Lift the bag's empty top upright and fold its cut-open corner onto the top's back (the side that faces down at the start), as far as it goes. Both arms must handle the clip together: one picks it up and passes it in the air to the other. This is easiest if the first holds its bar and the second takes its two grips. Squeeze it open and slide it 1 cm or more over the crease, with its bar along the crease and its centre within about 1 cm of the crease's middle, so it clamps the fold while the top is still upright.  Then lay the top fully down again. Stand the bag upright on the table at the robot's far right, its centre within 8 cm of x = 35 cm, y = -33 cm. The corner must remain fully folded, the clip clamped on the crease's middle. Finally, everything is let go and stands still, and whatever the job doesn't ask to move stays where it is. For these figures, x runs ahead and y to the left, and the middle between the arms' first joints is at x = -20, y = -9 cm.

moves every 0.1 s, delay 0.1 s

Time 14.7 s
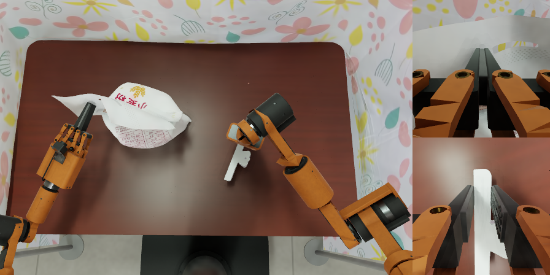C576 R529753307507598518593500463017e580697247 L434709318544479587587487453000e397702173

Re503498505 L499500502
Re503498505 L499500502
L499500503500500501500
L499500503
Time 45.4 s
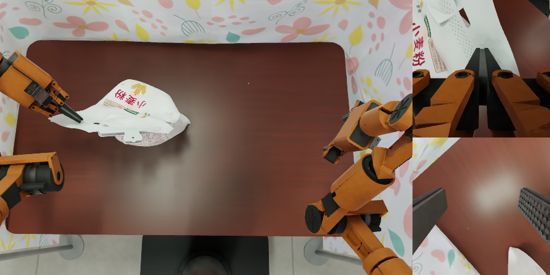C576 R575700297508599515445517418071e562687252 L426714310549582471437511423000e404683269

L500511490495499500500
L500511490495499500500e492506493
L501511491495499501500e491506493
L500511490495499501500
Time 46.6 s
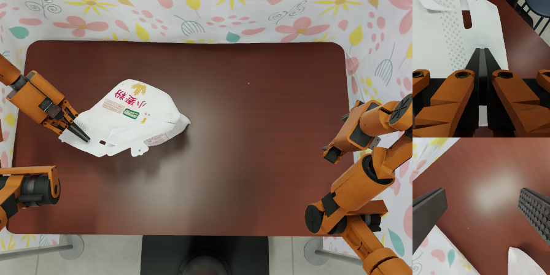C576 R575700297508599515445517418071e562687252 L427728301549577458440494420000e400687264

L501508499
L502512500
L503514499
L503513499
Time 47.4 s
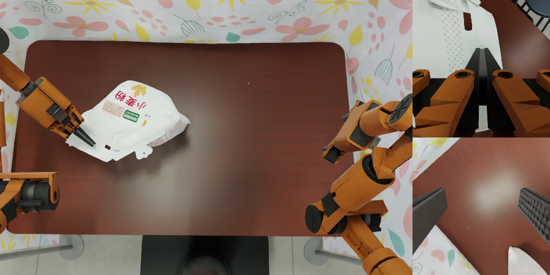C576 R575700297508599515445517418071e562687252 L428733300549576457440494420000e400687264

L500480516503501502508
L500475519505503502510
L500475519505503502500
L500486511
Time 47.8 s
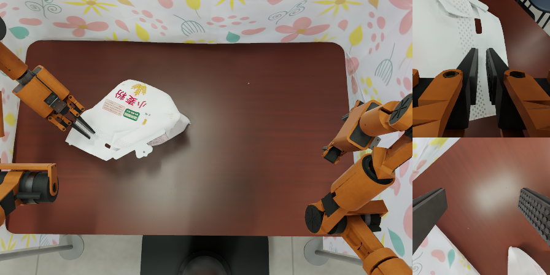C576 R575700297508599515445517418071e562687252 L429725307546579460438496422009e400684267

L500496503
hold
hold
hold
L501500506501501500515
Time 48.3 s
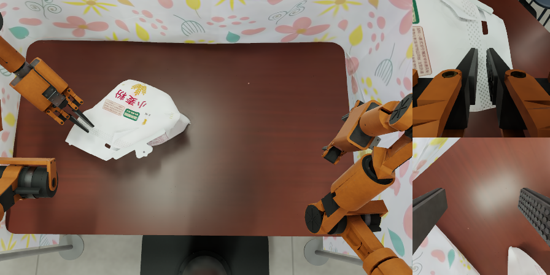C576 R575700297508599515445517418071e562687252 L429724308545580461438497422009e400682270

L501499512502501501515
L501498514502501502510
L501499514502502501500
L501499515503502501500
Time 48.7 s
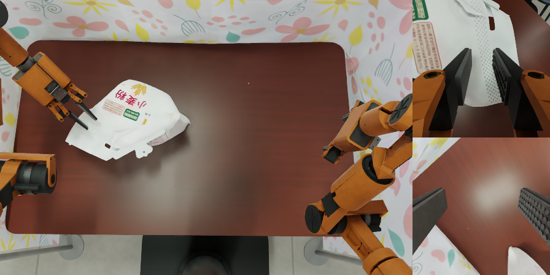C576 R575700297508599515445517418071e562687252 L429724313543582462436498423023e400680272

L501498514503501501500
L501498514502501501500
L501499514502501502500
L501498514502501502514
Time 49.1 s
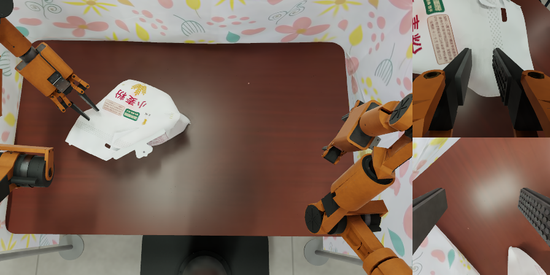C576 R575700297508599515445517418071e562687252 L430723319541584464435499424023e400676276

L501498514502502501514
L502498514503502501510
L502499514503501501500
L501499514503501501500
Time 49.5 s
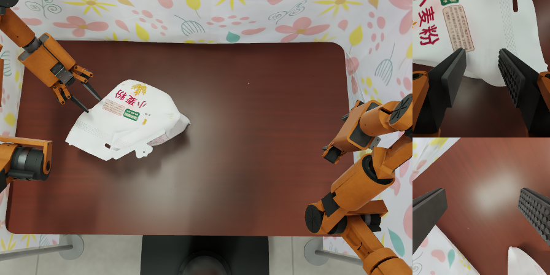C576 R575700297508599515445517418071e562687252 L431723325539586466433501425036e400672279

L501498515502502501500
L501498515502502502500
L501498514503501502500
L501502513503502501511
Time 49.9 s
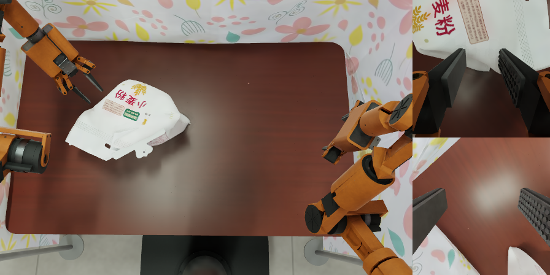C576 R575700297508599515445517418071e562687252 L431722331536588468432502427036e401667283

L501506512502502501512
L501507512501502501508
L502507513502502501500
L502506513502502502500
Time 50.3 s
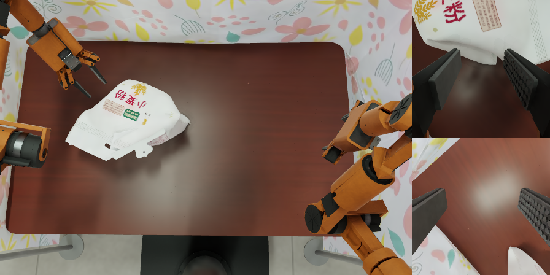C576 R575700297508599515445517418071e562687252 L432725336534589470429503429046e401664285

L501505509
L500507504501501500506
L500512501500501500506
L500514500500501501505
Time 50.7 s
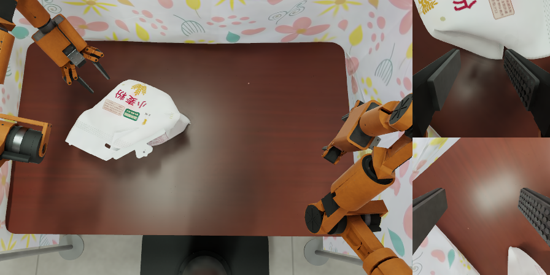C576 R575700297508599515445517418071e562687252 L432729338533590470428503431050e402661287

L500514500
L500514500
L500514499499501500500
L500514499
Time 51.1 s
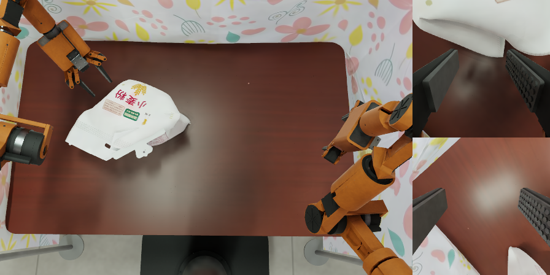C576 R575700297508599515445517418071e562687252 L432735338532590469427502432051e403662287

L500512500500501501500
L502512499500502501505
L503513498500502500505
L503513497
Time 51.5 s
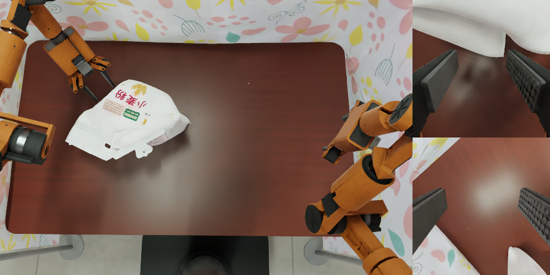C576 R575700297508599515445517418071e562687252 L433740338530590468426502433054e404661287

L503513497500501500500
L503514496
L502510497499501501500
L505505494
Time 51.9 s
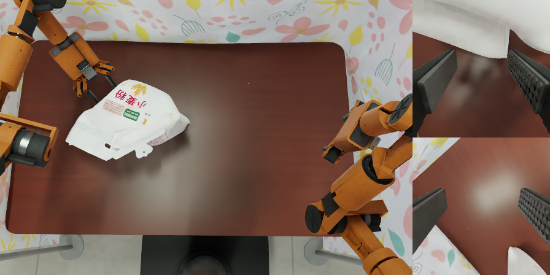C576 R575700297508599515445517418071e562687252 L434746336529590467425500434054e405663286

L509502492500499500500
L509502489
L509502488
L508502489
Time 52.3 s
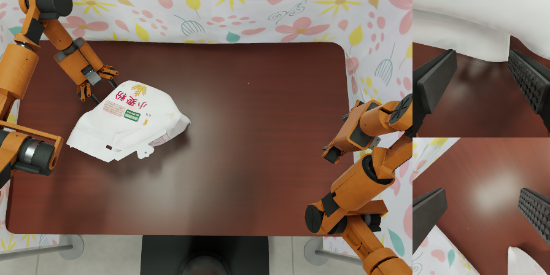C576 R575700297508599515445517418071e562687252 L437746333529590468425500434055e406668283

L508501490499496499500
L508501488499493499500
L509501487499493499500
L509502487499493498500
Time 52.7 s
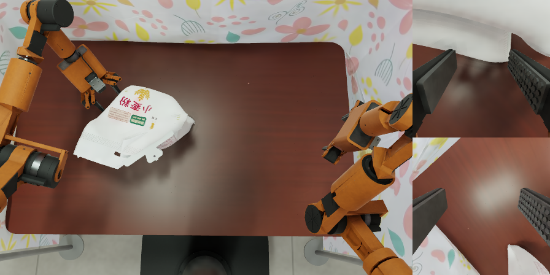C576 R575700297508599515445517418071e562687252 L440746328532590470431500428055e406675277

L509501488499493498500
L507500492499495499500
L507501490499495499500
L508500489499494499500
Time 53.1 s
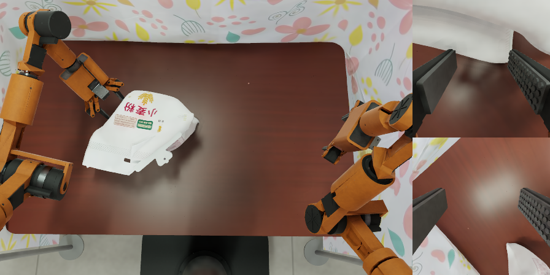C576 R575700297508599515445517418071e562687252 L443746324536589472438501422055e408682271

L509500487499494499500
L509500488499493499500
L510501487499493498500
L507501491499495499500
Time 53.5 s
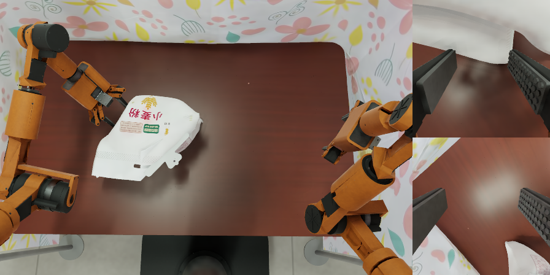C576 R575700297508599515445517418071e562687252 L446746319541588475446501416055e410687265

L507501491499495499500
L509500490500494499500
L511500488499494499500
L511500489499493498500e501511485
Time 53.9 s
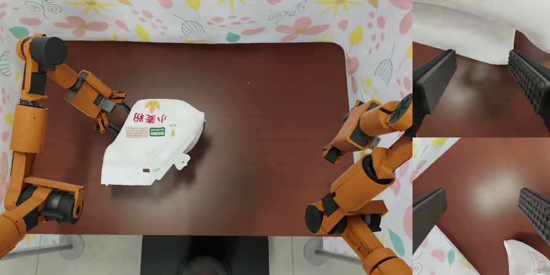C576 R575700297508599515445517418071e562687252 L450746315544587478454500411055e412691259

L510500490499493498500e499511484
L508501491499495499500
L510500493500496499500
L512500493500495499500
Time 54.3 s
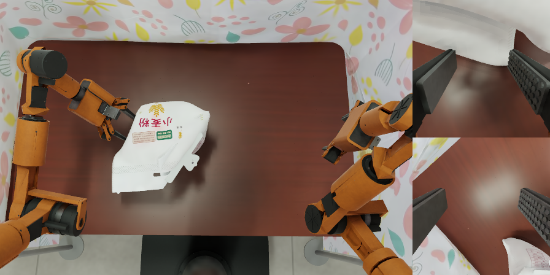C576 R575700297508599515445517418071e562687252 L453746312547586481462500408055e413695254

L513500493499494498500
L513500493500495498500e499507488
L513500493500495498500e496508487
L513500493500494498500
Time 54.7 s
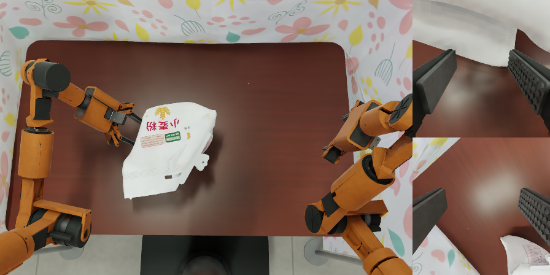C576 R575700297508599515445517418071e562687252 L458746309550585485470501405055e416698249

L510500495500496499500
L511500495499496499500
L512500495499495499500e497505489
L514500493500494498500e494507487
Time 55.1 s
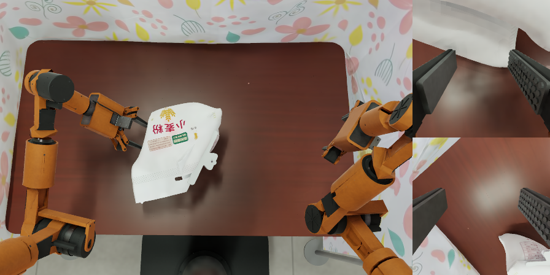C576 R575700297508599515445517418071e562687252 L463746307553584488477500403055e417700244

L513500493500495498500
L514500493499495498500
L514499495500494498500
L510500495500495499500e494505489
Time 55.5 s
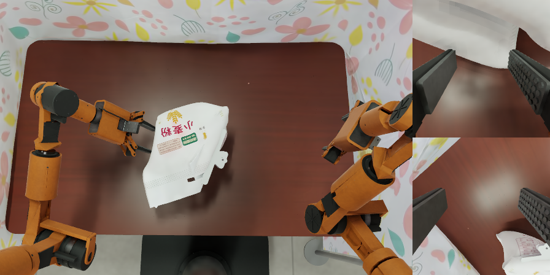C576 R575700297508599515445517418071e562687252 L468746304556583492486500401055e417702239

L511500496500496499500e490504493
L513500498500497499500
L514500498500496498500
L514500498500495498500
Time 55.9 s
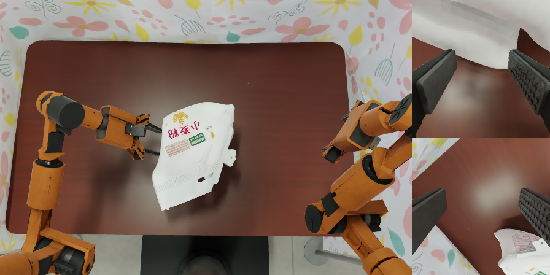C576 R575700297508599515445517418071e562687252 L473746303557582496492501400055e417704235

L515500498500495498500e495503492
L516499498500496498500e491503493
L514499498500496498500
L511500498500497499500
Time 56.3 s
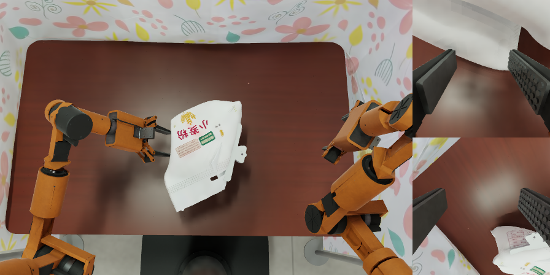C576 R575700297508599515445517418071e562687252 L479746302560580500499501400055e417705231

L511500499500497499500
L511499500500497499500e491502497
L510499499500497499500e487502498
L509500499501498499500
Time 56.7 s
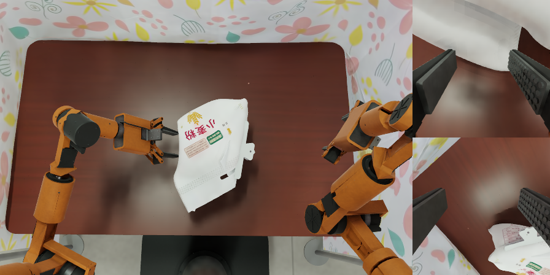C576 R575700297508599515445517418071e562687252 L483746302560580502503500400055e417706229

L508500499500498499500
L508500500500498499500
L507499500500498499500e490501499
L507499500e487501500
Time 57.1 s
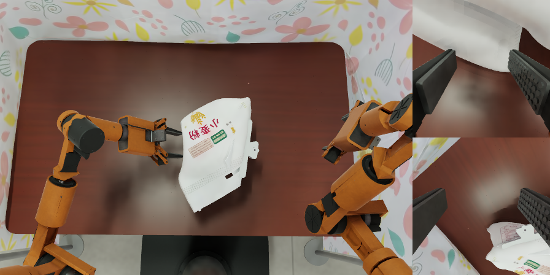C576 R575700297508599515445517418071e562687252 L487746302561579504507500400055e416706228

L505500500501499499500
L505500500
L505500500500498499500
L504499499e491500501
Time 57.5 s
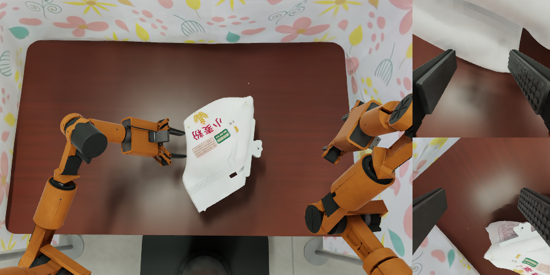C576 R575700297508599515445517418071e562687252 L488746302562578506509501400055e414706228

L504499499e488500503
L504500500
L503500500500499500500
L503499500
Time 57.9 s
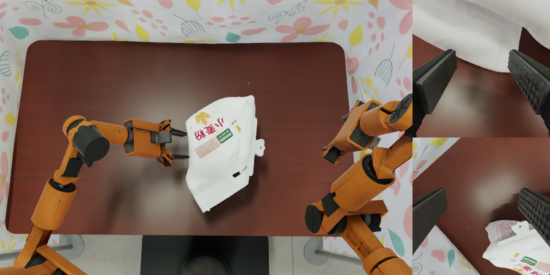C576 R575700297508599515445517418071e562687252 L490746301562578507510501400055e412706228

L503499500e493500501
L503500500500499499500e491500501
L502500500
L503500500
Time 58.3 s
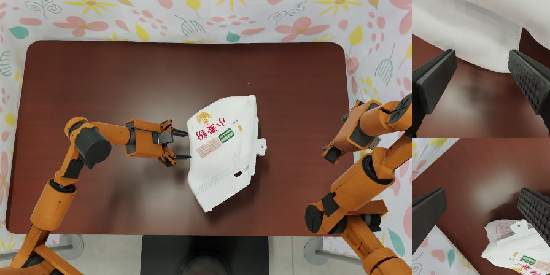C576 R575700297508599515445517418071e562687252 L491746301562578507511500401055e411707228

L503500500500499500500
L503499501
L503499500e494500501
L503499500500499499500e493500501
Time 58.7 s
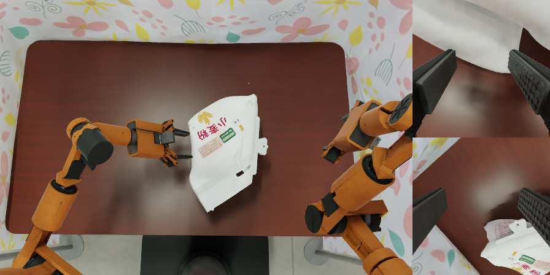C576 R575700297508599515445517418071e562687252 L492746301562578508512500401055e411707228

L502500500
hold
hold
hold
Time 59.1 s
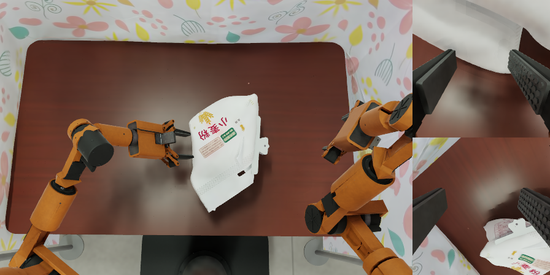C576 R575700297508599515445517418071e562687252 L492746301563577508513500401055e410707227

hold
L507500501500498499500
L513500503501496498500
L515499503501496497500
L514499503500497497500
L514500503500496497500e501501498
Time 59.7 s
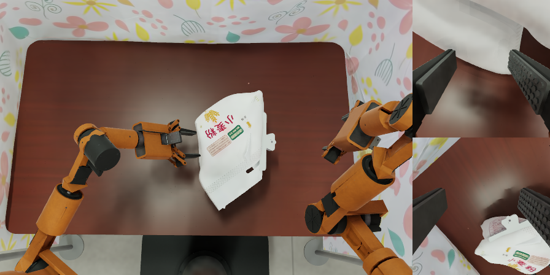C576 R575700297508599515445517418071e562687252 L498746302565575512518501402055e413707225

L514500504501496497500e499501497
L512500503501497498500
L513500503500497498500
L514499504500496497500
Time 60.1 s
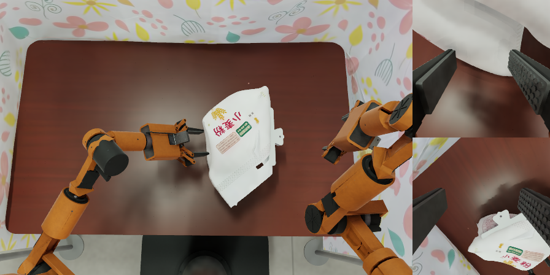C576 R575700297508599515445517418071e562687252 L503746304567573516523501403055e414707224

L514499505501496497500e498500499
L514500505501497497500e495500501
L512501505501497497500
L513500504501497497500
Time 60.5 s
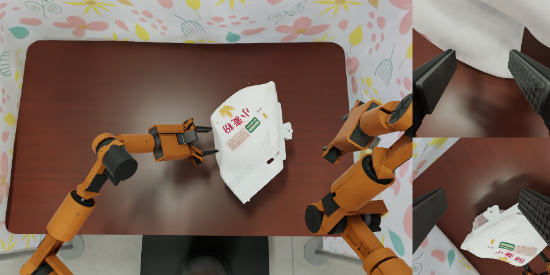C576 R575700297508599515445517418071e562687252 L509746306569569520528501404055e416708223

L513500504501497498500
L512500505500497498500e497500504
L513499506500497497500e494500506
L513499507502498497500
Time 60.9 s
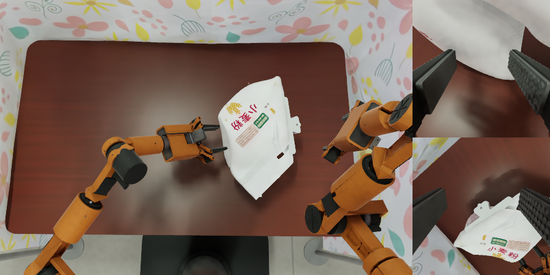C576 R575700297508599515445517418071e562687252 L515746308571566524532500405055e418708222

L512500506501497498500
L513499506501497498500
L513499506501497497500e498499505
L512500506501498497500e494499507
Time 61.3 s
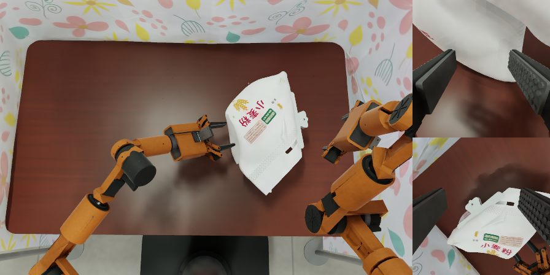C576 R575700297508599515445517418071e562687252 L520746310572563528536500407056e420707222

L511500507501498498500
L511500508501498498500
L513499508501498497500e499499508
L512499508501498497500e496498510
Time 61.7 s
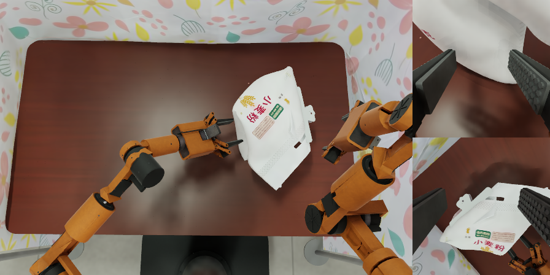C576 R575700297508599515445517418071e562687252 L525746313574560531539500408056e420707224

L510500508502499498500
L512500508501499498500
L511499508501498497500
L510500508501498497500e498498508
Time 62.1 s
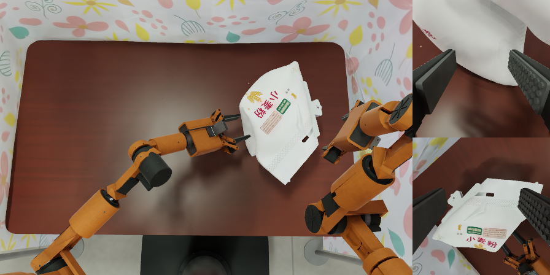C576 R575700297508599515445517418071e562687252 L530746316575557533541500409056e421706227

L511500509501499498500e496497512
L511499510502499498500
L511499509502499497500
L511499509501499497500e500497510
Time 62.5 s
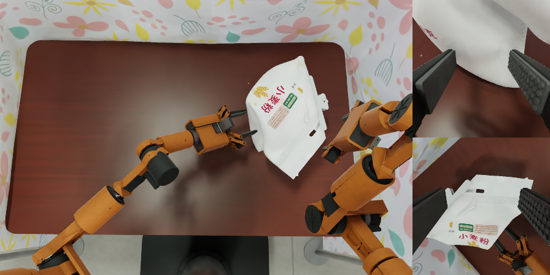C576 R575700297508599515445517418071e562687252 L535746319577553536543500409056e421705230

L511499509501499498500e500496513
L510500509501499498500
L510499509501499497500
L511499510502499498500
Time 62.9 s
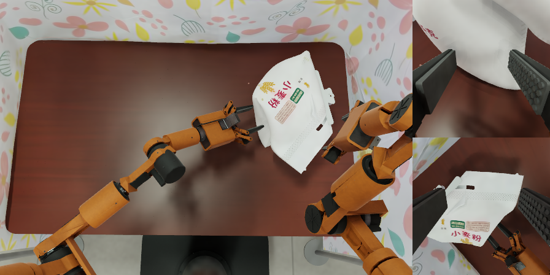C576 R575700297508599515445517418071e562687252 L540746323578550538544500410056e423704234

L511499510502500498500
L511499510501500497500e498495516
L510499510501499497500e498494517
L510499510502499498500
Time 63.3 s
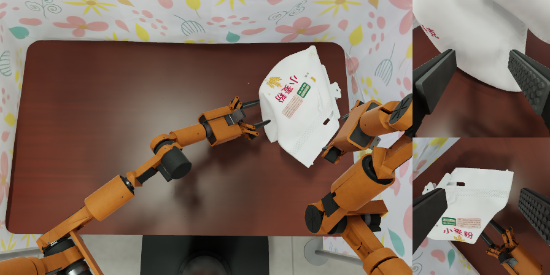C576 R575700297508599515445517418071e562687252 L544746327579546539545499410056e424703238

L510499510501500498500
L493489497
L474480486
L474473484500497499500
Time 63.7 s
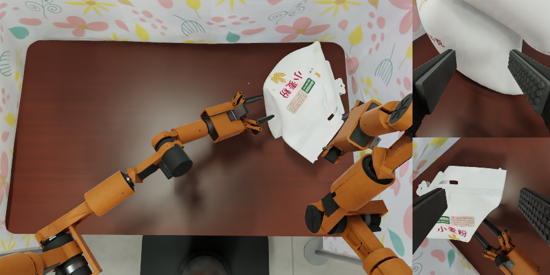C576 R575700297508599515445517418071e562687252 L543739327581543540545499410056e422703237

L479470486500495498500
L484463489500495497500e498508473
L485463489499494497500e500506476
L491478494500497499500
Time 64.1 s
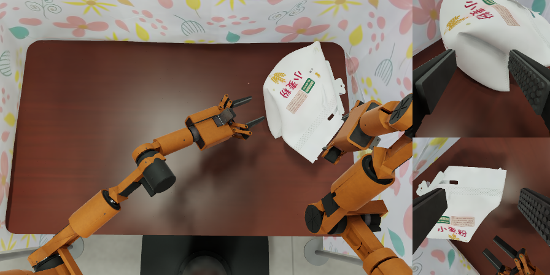C576 R575700297508599515445517418071e562687252 L534724322579540546552496415056e419707228

L497497497
hold
hold
hold
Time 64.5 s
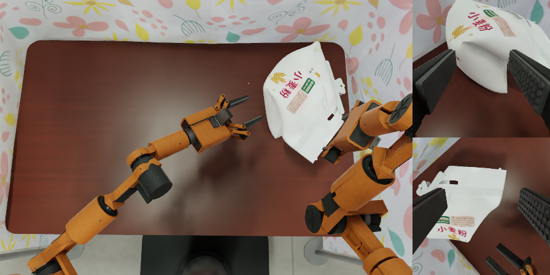C576 R575700297508599515445517418071e562687252 L534723321579540547552497415056e418707225

hold
hold
hold
hold
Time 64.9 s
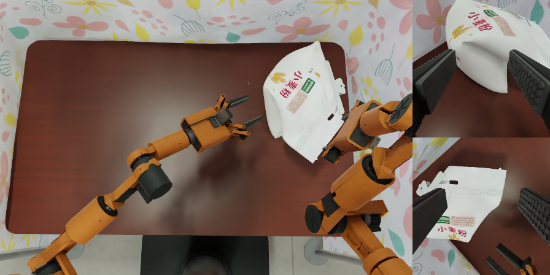C576 R575700297508599515445517418071e562687252 L534723321579540547552497415056e418707225

hold
hold
hold
hold
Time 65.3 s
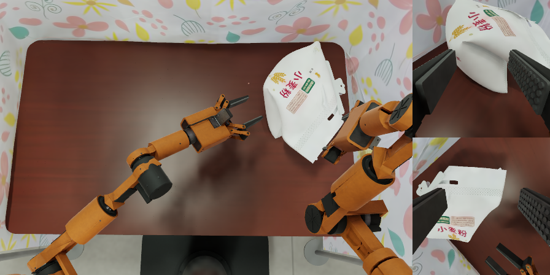C576 R575700297508599515445517418071e562687252 L534723321579540547552497415056e418707225

hold
hold
hold
hold
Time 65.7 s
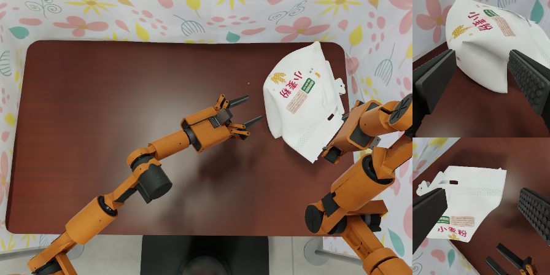C576 R575700297508599515445517418071e562687252 L534723321579540547552497415056e418707225

done
